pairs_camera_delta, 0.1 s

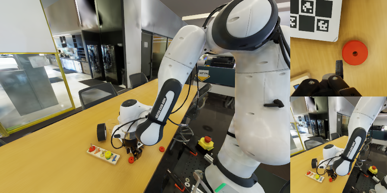R -76 338 568, -2 91 42, 74 30 -60, 54. Camera 609, 3 -90 -43

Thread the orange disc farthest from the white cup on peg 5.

position x=-4 y=+1 z=+7 rotation rx=+0.0 ry=-1.7 rz=-0.1 grip=+1
